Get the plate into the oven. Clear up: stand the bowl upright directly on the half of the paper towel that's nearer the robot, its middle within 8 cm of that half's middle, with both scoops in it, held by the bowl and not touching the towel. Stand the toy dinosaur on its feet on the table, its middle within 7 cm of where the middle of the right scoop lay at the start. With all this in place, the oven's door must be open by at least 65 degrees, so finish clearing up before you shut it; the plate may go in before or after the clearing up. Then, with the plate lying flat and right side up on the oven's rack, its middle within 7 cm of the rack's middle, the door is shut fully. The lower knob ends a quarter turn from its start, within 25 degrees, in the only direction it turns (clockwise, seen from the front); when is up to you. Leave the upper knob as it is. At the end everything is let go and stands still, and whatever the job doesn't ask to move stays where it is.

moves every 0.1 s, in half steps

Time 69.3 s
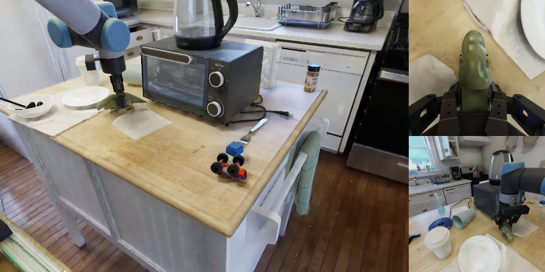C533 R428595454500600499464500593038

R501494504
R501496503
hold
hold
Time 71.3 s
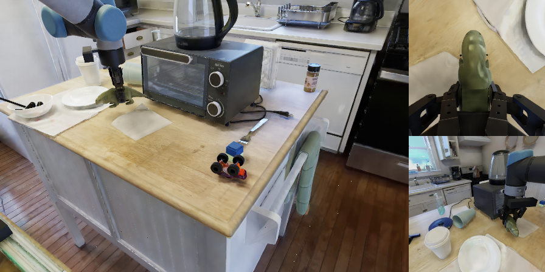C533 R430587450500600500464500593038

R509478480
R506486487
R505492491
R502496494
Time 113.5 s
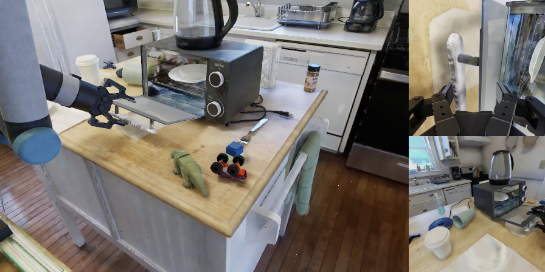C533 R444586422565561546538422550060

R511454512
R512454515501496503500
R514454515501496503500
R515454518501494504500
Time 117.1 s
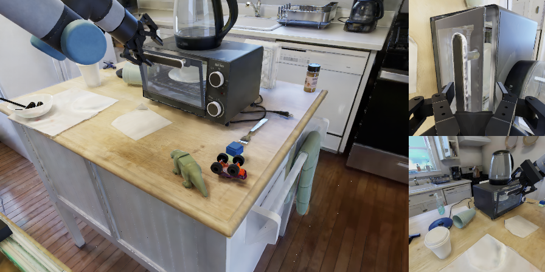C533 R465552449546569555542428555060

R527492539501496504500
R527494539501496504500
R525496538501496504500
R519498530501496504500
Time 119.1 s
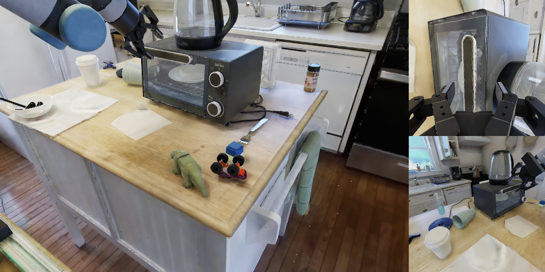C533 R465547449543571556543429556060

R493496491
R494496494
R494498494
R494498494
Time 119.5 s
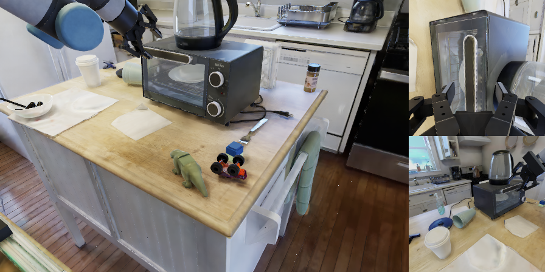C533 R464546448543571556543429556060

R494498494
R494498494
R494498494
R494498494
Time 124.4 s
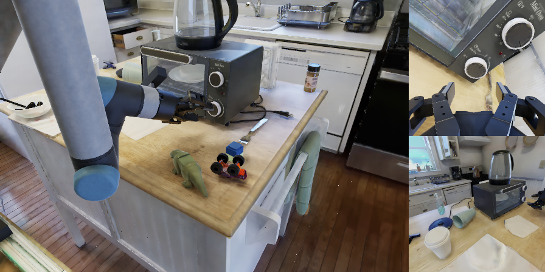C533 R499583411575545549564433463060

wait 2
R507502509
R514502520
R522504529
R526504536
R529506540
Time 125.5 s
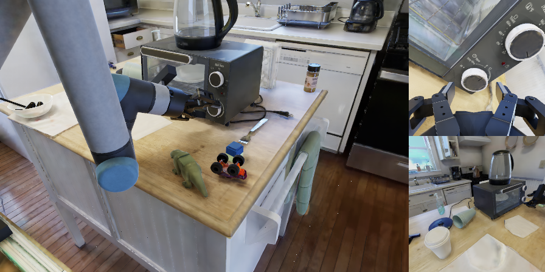C533 R505585417575545549564433463060

R507500515
R503500510
R500500506500500500479
R499500504500500500479
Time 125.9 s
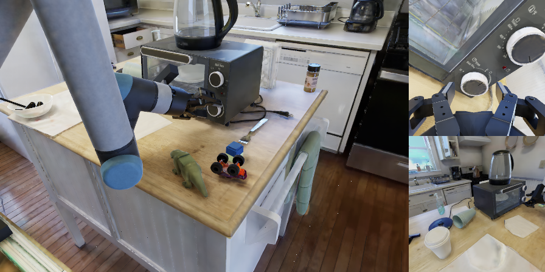C533 R506585419575545549564433463060

R497500501500500500479
hold
R499500497500500500492
hold
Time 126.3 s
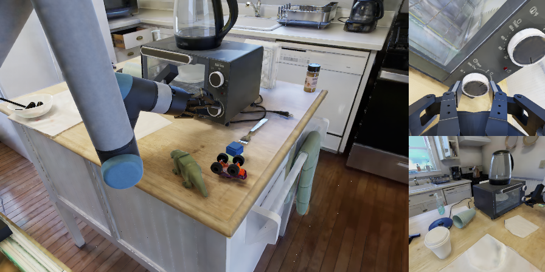C533 R506585419575545549564433463039

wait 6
R501500498504500506500
R501500498509502511500
R501500498516504520500
R501500498524506529500
R499500497529508538500
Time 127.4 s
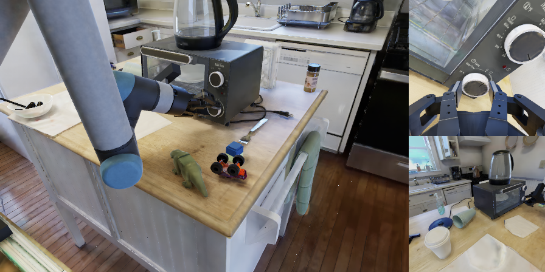C533 R506585419572547551569440459039

R499500497532508543500
R499500497534508548500
R499500497536508548500
R499500497535508550500
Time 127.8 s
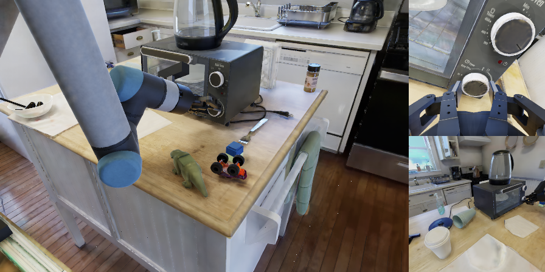C533 R506585419564552556576460449039

R499500497537510551500
R499500497537510551500
R499500497537510551500
R499500497537510551500
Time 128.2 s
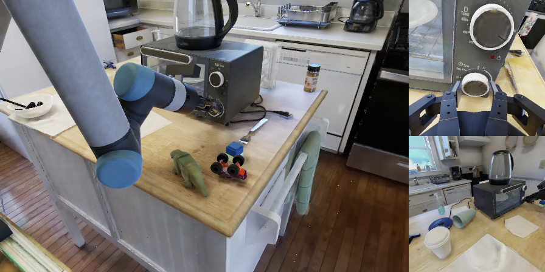C533 R506585419555555562580485442039

R499500497535508550500
R499500497535508550500
R499500497535508550500
R498500499537508551500
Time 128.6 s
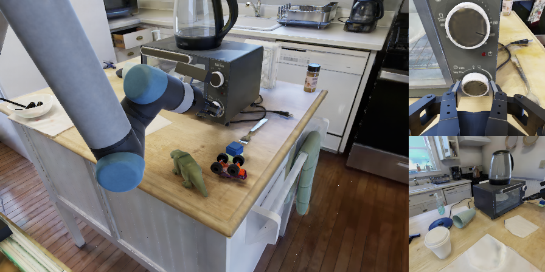C533 R506585419546556569579510439039

R498500499537510551500
R498500499537510551500
R498500499537510551500
R498500499537508551500
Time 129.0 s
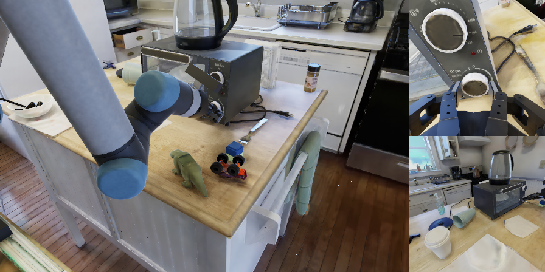C533 R506585419538553576571536440039

R498500499537508551500
R498500499537508551500
R498500499537508551500
R498500499535508546500
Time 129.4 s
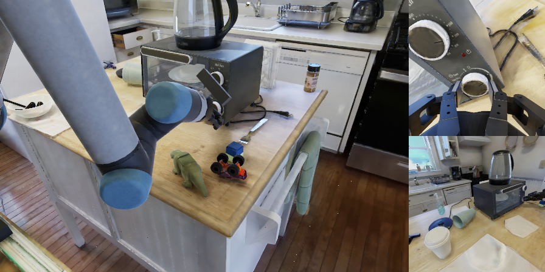C533 R506585419530548582559558444039

R500500500531506540500
R500500500522504529500
R500500500514502520500
R500500500509502511521
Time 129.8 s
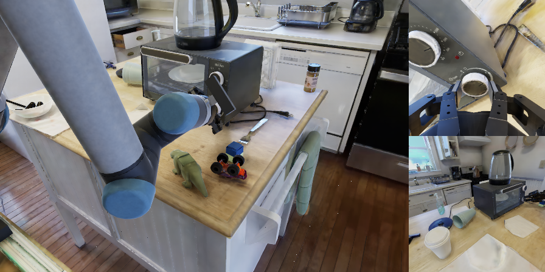C533 R506585419525543586550571450039

R500500500504500506521
R500500500501500503521
R500500500501500503521
R500500500500500500508
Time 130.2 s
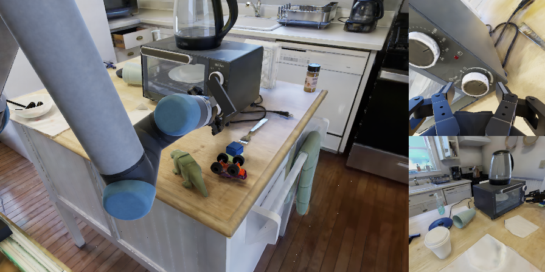C533 R506585419525543587548572451060

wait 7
R497492490
R494484481
R492478474
R490472469
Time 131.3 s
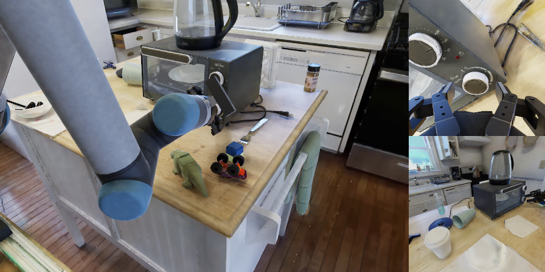C533 R505584417525543587548572451060

R489468464
R487466464
R488466462
R487466464
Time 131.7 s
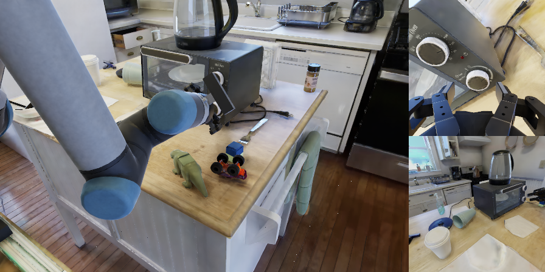C533 R504580413525543587548572450060

R490472469
R493478478
R494486487
R496490494
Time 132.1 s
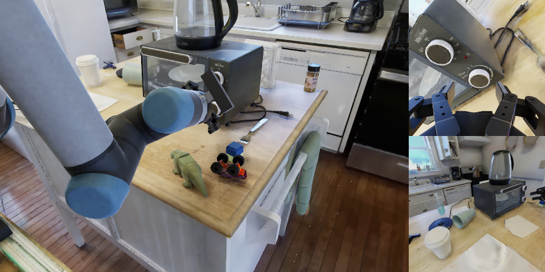C533 R503578410525543587548572450060

R497494497
R498494499
R498496499
hold
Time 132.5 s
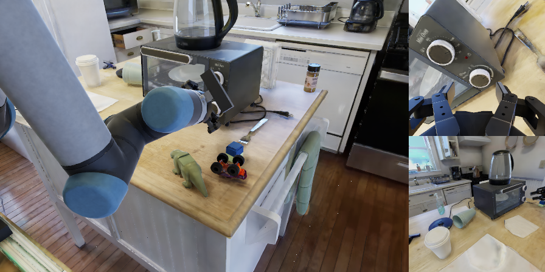C533 R503577410525543587548572451060

hold
hold
hold
hold
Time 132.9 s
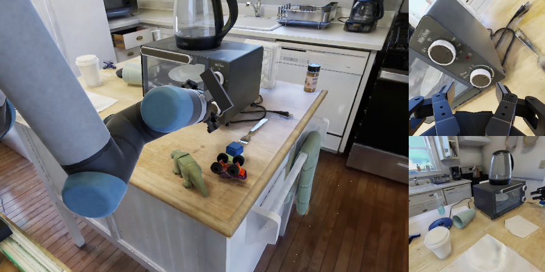C533 R503577410525543587548572451060

hold
hold
hold
hold
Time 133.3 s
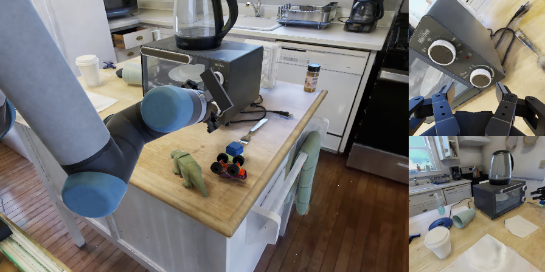C533 R503577410525543587548572451060

hold
hold
hold
hold
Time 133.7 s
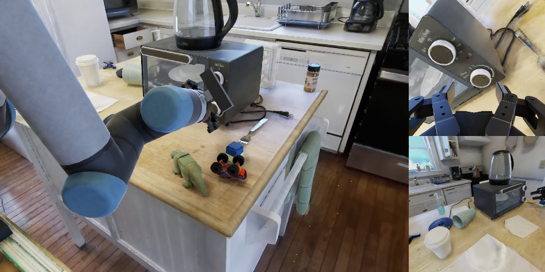C533 R503577410525543587548572451060

done
